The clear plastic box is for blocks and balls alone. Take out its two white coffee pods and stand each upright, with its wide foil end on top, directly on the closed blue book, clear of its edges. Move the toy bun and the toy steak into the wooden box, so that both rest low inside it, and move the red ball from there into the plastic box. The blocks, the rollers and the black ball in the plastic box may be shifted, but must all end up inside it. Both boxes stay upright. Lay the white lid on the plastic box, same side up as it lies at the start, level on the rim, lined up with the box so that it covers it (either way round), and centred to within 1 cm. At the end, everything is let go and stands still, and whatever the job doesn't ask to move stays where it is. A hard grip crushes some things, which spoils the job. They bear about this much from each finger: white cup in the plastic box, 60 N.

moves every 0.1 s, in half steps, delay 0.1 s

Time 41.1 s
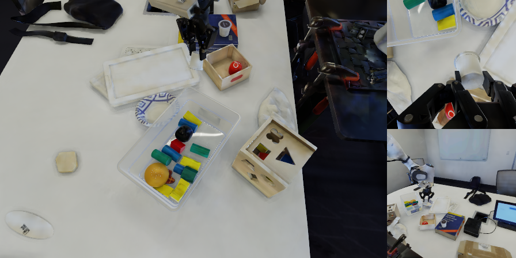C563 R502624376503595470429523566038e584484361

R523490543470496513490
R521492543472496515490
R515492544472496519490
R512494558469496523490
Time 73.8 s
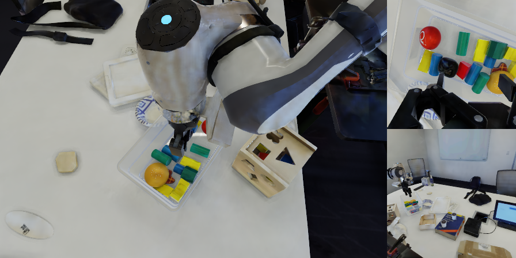C563 R495628308502599510476510403083e587496335

R457492457482444516500
R454492459486444519500
R450492460490444521500
R448494460493444523500
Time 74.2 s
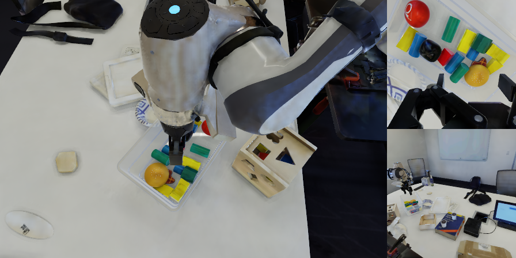C563 R488627301491600501505501400083e585497338

R442516459495446524500
R438538457497446524500
R441570467498460518500
R444586478497472512500
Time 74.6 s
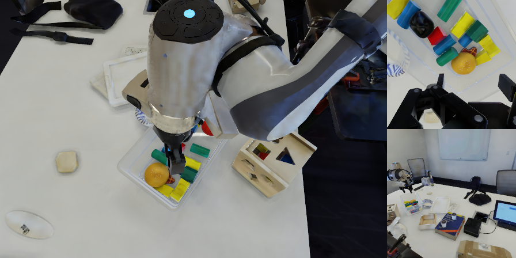C563 R483628295482598496528502404083e583500338

R447590484497482510500
R451580488497488508500
R455562489497490508500
R459550487497492506500
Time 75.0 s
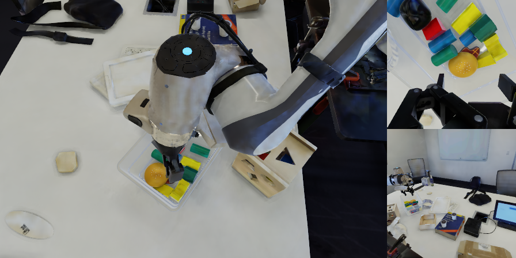C563 R480639294480598496533502405083e580509337

R463540488497492506500
R467536490498492504500
R468534494498494504500
R472532495498494504500
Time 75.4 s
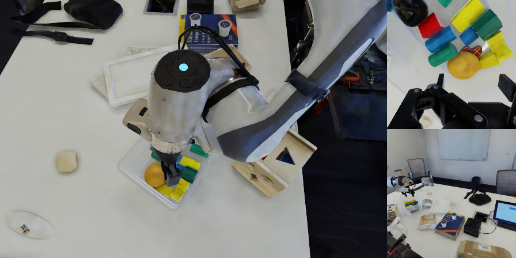C563 R478642293480598495533503406083e579513336

R474532497498494504500
R474532495498494504500
R476528495498494504500
R476522495496494504500
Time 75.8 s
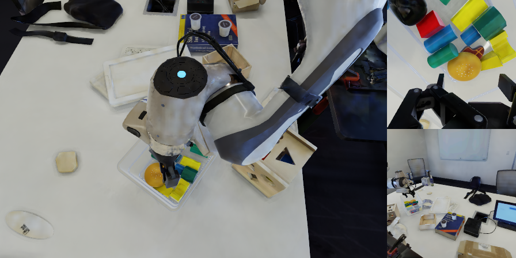C563 R477646293479598496533503406083e578517336

R478518498496494502500
R478514498496494502500
R480512498498494502500
R482512498498494502500
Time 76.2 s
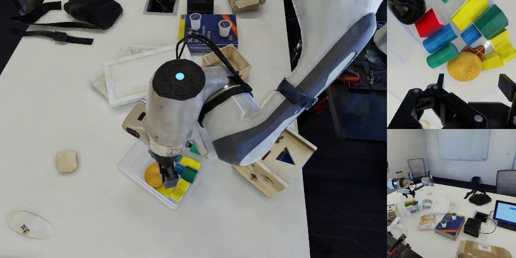C563 R476646293479598495534502406083e578518337

R486512496
R492510497
R494506497
hold
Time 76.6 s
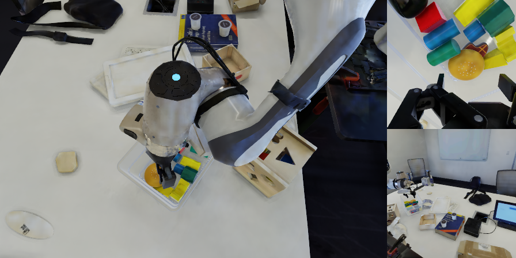C563 R474648293479597494536502407083e577521337

hold
R502496498
R504496500
R506498501
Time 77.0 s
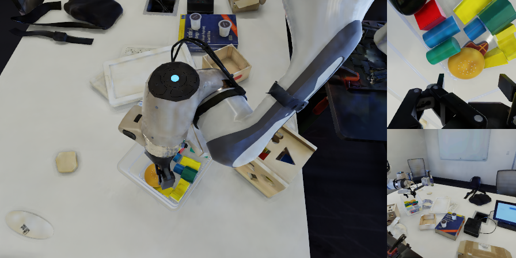C563 R474648292478597493536502407083e577521337

R506498501
R506498501
R506498503
R506498503
R506498503
R498520500502496500500
R490542497502494500500
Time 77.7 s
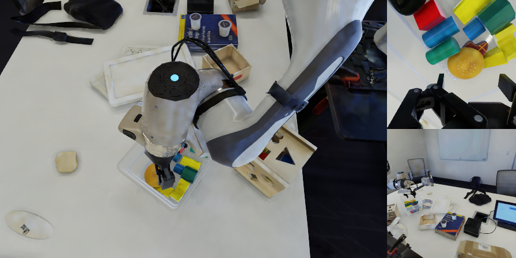C563 R474648292479597493536501407083e577523337

R485558494500494500500
R477568491
R473568491
R471562491
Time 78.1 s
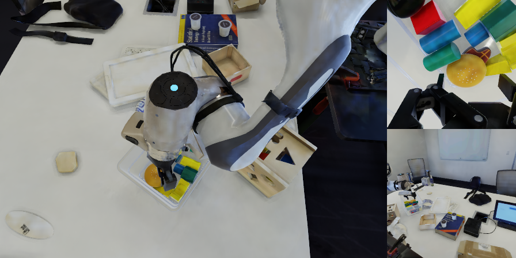C563 R474656292480598494538502408083e576528337

R471550491
R473538491
R475524491
R481514494
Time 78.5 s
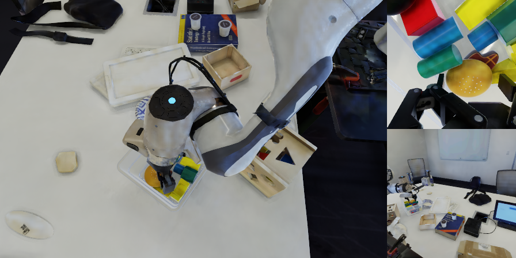C563 R472661292480598494538502408083e576536338

R483508494
R486506496
R488506497498500502460
R488506497498500502460
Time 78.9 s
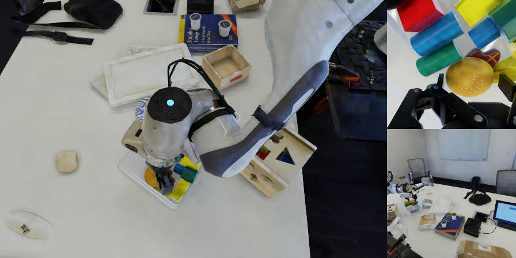C563 R471662291479598493538502408081e576538338

R490506499500500502460
R494506499500500500460
R496506498500500502460
R500504498500498502460
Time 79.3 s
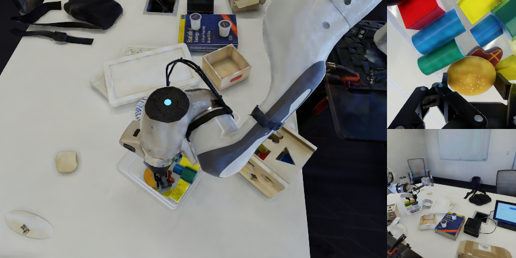C563 R470662291479598493538502408072e576539338

R504490500
R510476503
R515452508
R523426511
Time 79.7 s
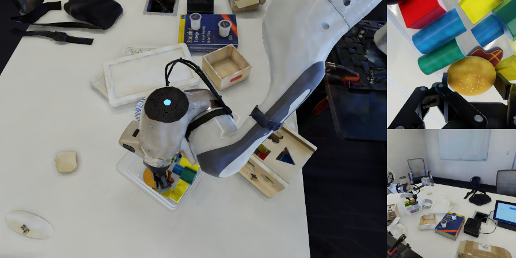C563 R470661291478597493539502408072e576537338

R533386514
R544354517
R556336520
R558370523
